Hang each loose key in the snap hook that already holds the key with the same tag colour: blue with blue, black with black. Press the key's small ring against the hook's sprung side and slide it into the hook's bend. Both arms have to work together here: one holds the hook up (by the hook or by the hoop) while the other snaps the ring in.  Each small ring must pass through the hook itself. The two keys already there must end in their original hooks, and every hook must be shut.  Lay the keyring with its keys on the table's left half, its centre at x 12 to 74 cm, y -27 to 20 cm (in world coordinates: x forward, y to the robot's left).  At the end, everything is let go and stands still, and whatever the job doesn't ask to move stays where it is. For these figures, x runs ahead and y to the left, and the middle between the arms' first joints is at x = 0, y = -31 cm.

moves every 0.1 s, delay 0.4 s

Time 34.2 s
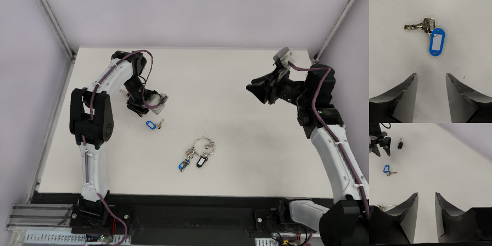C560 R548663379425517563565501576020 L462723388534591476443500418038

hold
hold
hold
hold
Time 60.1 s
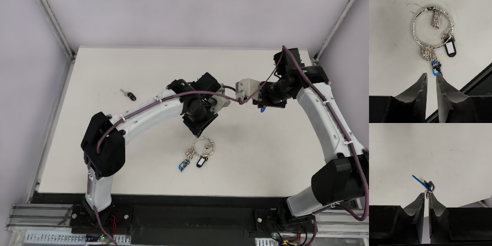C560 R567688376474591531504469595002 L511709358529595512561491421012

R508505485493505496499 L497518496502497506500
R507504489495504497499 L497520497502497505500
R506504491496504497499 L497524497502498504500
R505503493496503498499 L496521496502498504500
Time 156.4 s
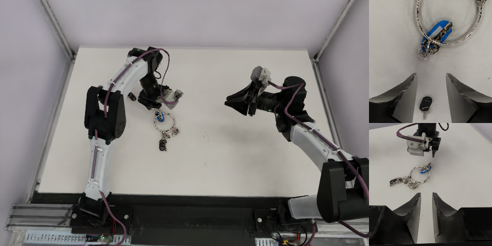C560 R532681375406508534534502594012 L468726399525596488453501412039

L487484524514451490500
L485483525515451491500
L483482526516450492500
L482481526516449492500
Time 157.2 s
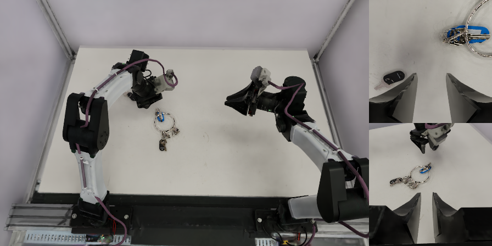C560 R532681375406508534534502594012 L461724403530592526533516407039

L478479523517448492500
L479478523518448491500
L479478522518449491500
L480479520518449492500
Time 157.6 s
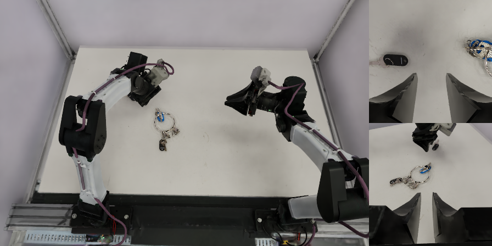C560 R532681375406508534534502594012 L458724406521588542566520427039

L480479519518449492500
L481480519518449493500
L481480521518449493500
L482480522518449493500
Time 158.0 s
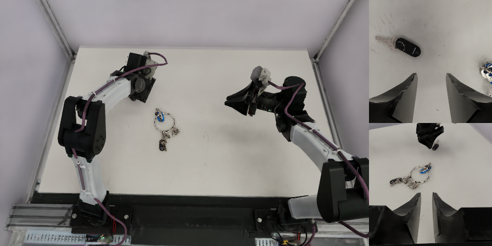C560 R532681375406508534534502594012 L452723409501583555593520468039

L482485519516449493500
L481494513514452494500
L481500509512455495500
L484511506510463497500
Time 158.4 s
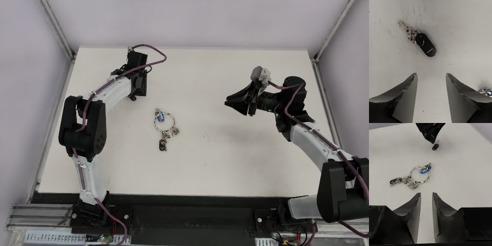C560 R532681375406508534534502594012 L448720411483579559598517507039

L486519505509471499500
L489514505508480501500
L491506505507486502500
L493498505507490503500
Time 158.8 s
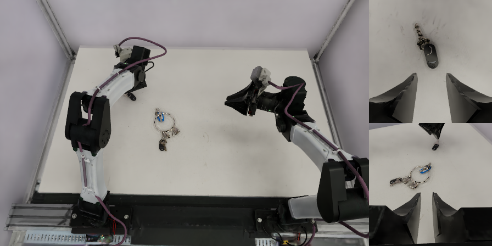C560 R532681375406508534534502594012 L444719416463575555586506551039

L493496505506492504500
L493496504506494504500
L493496504505494504500
L495497504505495504500
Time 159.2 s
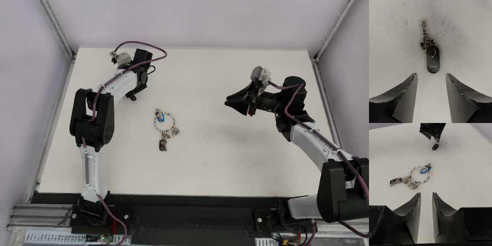C560 R532681375406508534534502594012 L443725416457575550578503563039

L496498503504496503500
L498499503502498502500
hold
L499502500
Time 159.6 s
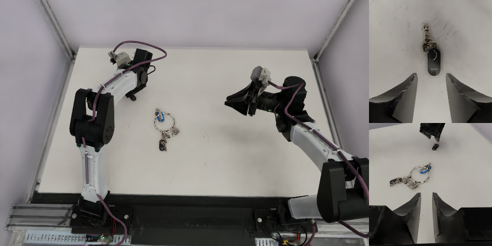C560 R532681375406508534534502594012 L442724416454573550575502566039

hold
hold
hold
hold
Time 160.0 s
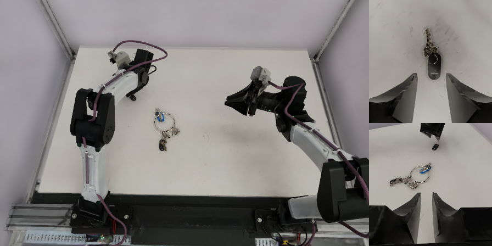C560 R532681375406508534534502594012 L441724417450571550573502568039

L502507502500502499500
L502516503
L503523504500503500500
L503528502498504500500
L502524500498504500500
L502518500498504500500
L503514500499504500500
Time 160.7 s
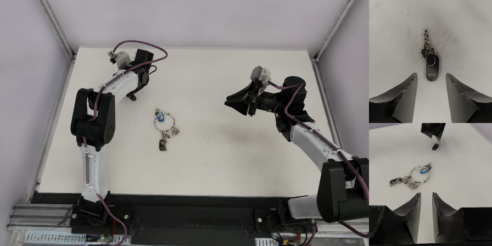C560 R532681375406508534534502594012 L441725418451570552573501569039

L503512500499504499500
L502514498498503500500
L501516497497503500500
L502516497497503500500
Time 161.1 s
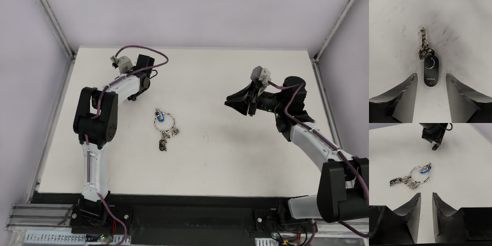C560 R532681375406508534534502594012 L442731419451570552573501568039

L501517496497503500500
L501514496497503500500
L502510496497503500500
L502507496497503500500
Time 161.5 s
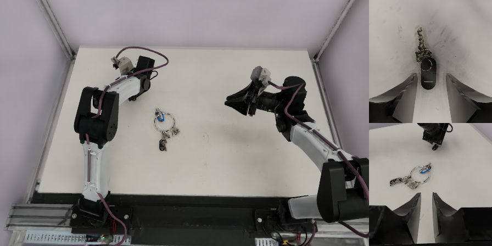C560 R532681375406508534534502594012 L442733419451570553574500568039

L502506496497503500500
L501506496497503500500
L501506496497503500500
L501506496497503500500
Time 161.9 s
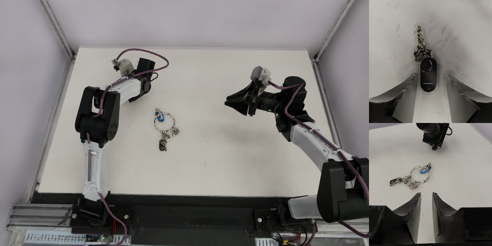C560 R532681375406508534534502594012 L442735419451570553574501568039

L501505497
L501503499
hold
hold
L500501499500500499477
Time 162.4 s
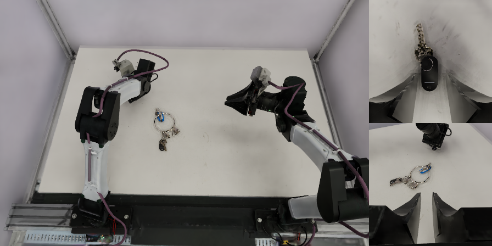C560 R532681375406508534534502594012 L442736419452571552575502566039

L500501499500499499477
L500501499500499500484
L499501498
L499501498
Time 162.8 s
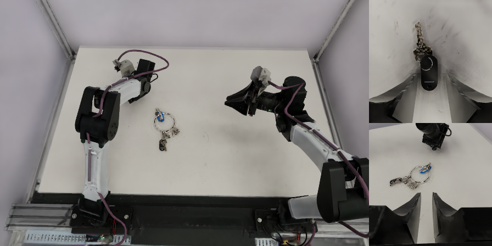C560 R532681375406508534534502594012 L442736419453571552576502565039

L499501498
L499501498499499500506
L499501498
L498501499
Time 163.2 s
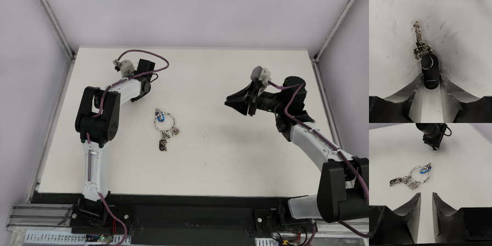C560 R532681375406508534534502594012 L443736419453571553576502565021

hold
L499501498
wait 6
R500500500500500500507 L500493499
R500501500500500500507 L500486499
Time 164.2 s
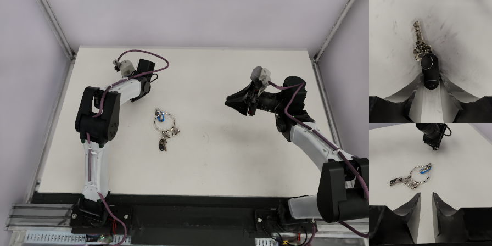C560 R532681375406508534534502594012 L442736419453571553575501566021

R499501500500500500506 L500477500
L501469502
L502458506504501499500
L504447511507501499500
L506439513509503498500
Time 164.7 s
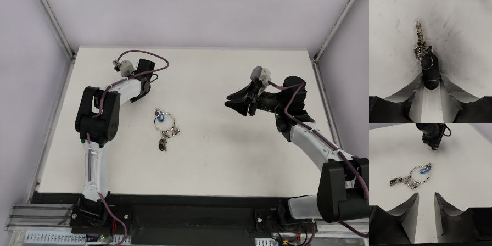C560 R532681375406508534534502594018 L442736418452572551575503566021

L508432514511505497500
L511434509513511496500
L515438506513516495500
L519448502514523494500
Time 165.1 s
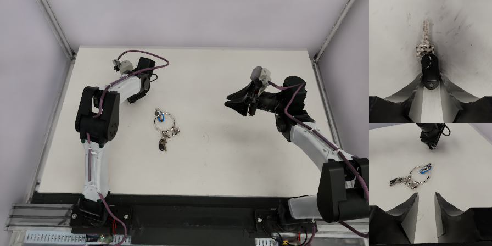C560 R532680375406508534534502594019 L441734414450575545575510566021

L522459499513527494500
L525466500514530494500
L528465503515532494500
L530462506517533493500
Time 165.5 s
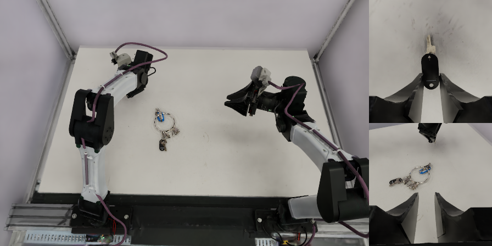C560 R532680375406508534534501594019 L442723413455574550579507561021

L531459507519533492500
L532457507519534492500
L531458505519534492500
L531458505519534492500
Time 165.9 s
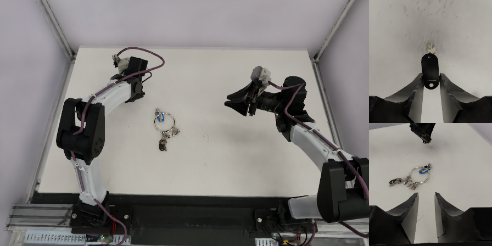C560 R532680375406508534534501594019 L445722406471576558591504541021

L529458503519533492500
L527458503519533493500
L526458502520533493500
L525458502520533492500
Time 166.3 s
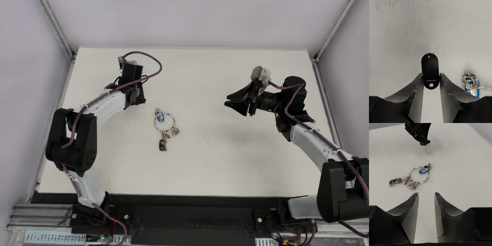C560 R532680375406508534534501594019 L451719402494575565599496514021

L525459500520533492500
L525458499520533492500
L526458498520533492500
L526458496520534492500
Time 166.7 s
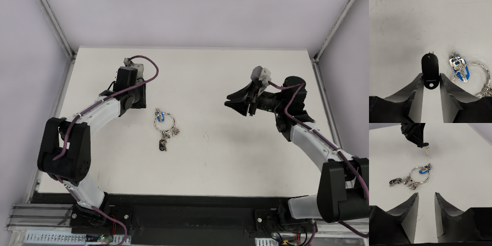C560 R532680375406508534534501594019 L457717397516573566599490487021

L526459495520534492500
L525460493520534492500
L525461491519535492500
L524462489519535492500
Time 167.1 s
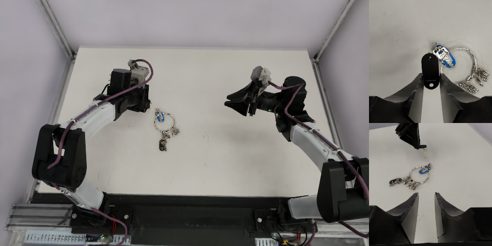C560 R532680375406508534534501594019 L463714393538569562591485461021

L523463487518535492500
L524462487518534492500
L524460487518534491500
L524458489519535491500
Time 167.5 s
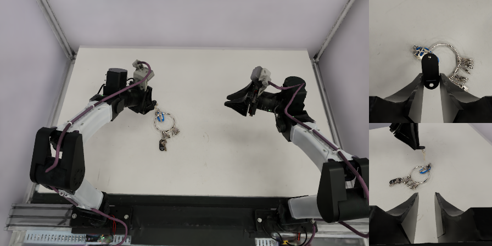C560 R532680375406508534534501594019 L468711390558563552576482438021

L524458489519535490500
R488508497500496502500 L522463489517534491500
R476517494500491503500 L521469487515533491500
R475518494500491503500 L517474489513527492500
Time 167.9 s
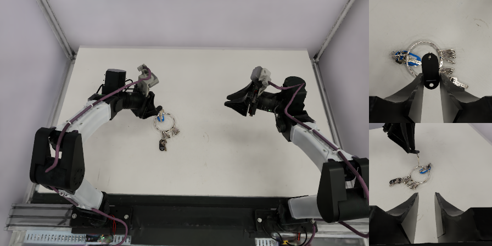C560 R532680375406508534534501594019 L473710384571559538558481421021

R470519492500489504500 L518474488513527491500
R469514491503488505500 L519473486513527491500
R473508493504489505500 L519472489513524491500
R470510491503488505500 L520473488513524490500
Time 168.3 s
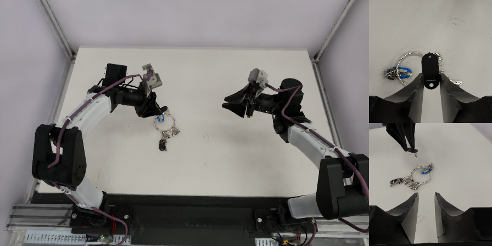C560 R529684375405507531531502595019 L478704380583553519531484406021

R471507492504488505500 L521474486512523490500
R475504492504490505500 L520476489511521490500
R475503493503491504500 L520477492510517490500
R478497496503494504500 L520478494509513490500
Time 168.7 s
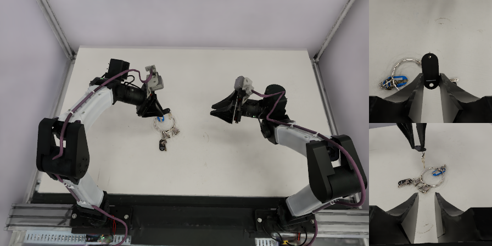C560 R521691373403505523523504597019 L480702378586551506515487402021

R479495498503495503500 L520478496509511491500
R483494500502496502500 L518477499509509491500
R486492503503498502500 L518477502509507491500
R488490506503500502500 L516478504508506490500
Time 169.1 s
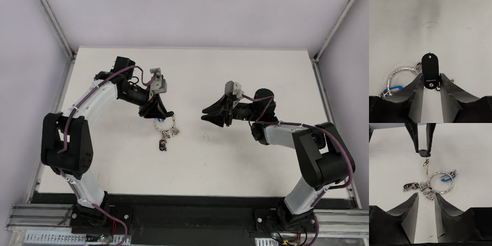C560 R513696371401502514514504599019 L484701374587549493499489401021

R488491507 L517478504508505490500
R487492507 L517478505508505490500
R487493508 L518478506509504491500
R487493508 L518478506508504491500
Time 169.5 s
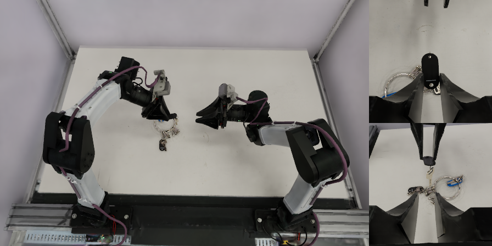C560 R508697369400501509509503600019 L486701372586549490494489401021

R490493508 L516479506508504491500
R493493508 L513479506508504491500
R496493507 L511479507508503491500
R497493507 L510480507508503491500
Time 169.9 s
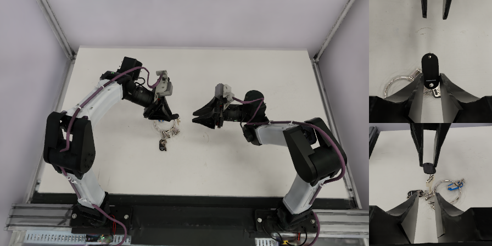C560 R505696369400500508508502600019 L488701372587549489493490401021

R497494506 L510480506508503491500
R497494506 L510480506508504491500
R497494505 L509481504507503492500
R498497503 L507483503505503494500
